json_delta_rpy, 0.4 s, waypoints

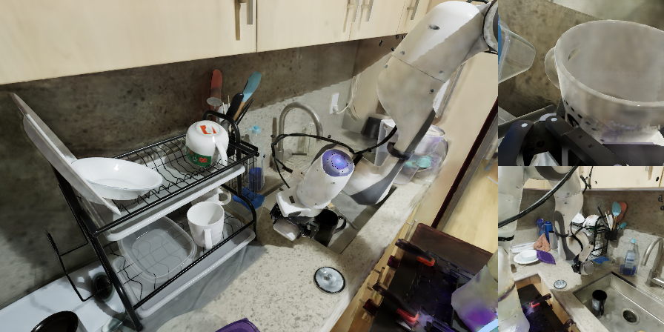R 502 101 60, 38 -10 -92, -90 -26 -35, 82. Camera 221 597 638, 57 -64 -52, -75 -66 -1

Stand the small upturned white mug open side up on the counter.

{"arm": {"position": {"x": 14.2, "y": -11.7, "z": -1.8}, "rotation": {"roll": -17.2, "pitch": -5.0, "yaw": 11.8}, "grip": 0.47}}
